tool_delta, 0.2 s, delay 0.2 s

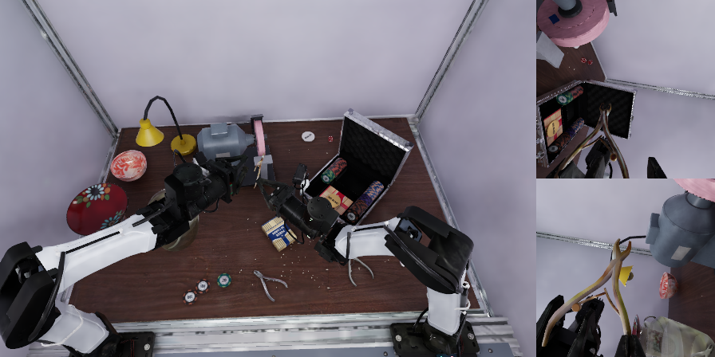R -30 676 442, -73 -10 68, 4 98 19, 4. L -74 615 457, 61 19 77, 6 -98 20, 34. Camera 882, -2 83 56, 100 2 0

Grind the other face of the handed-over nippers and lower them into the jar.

R500500500500500500496 L496502504499501500501
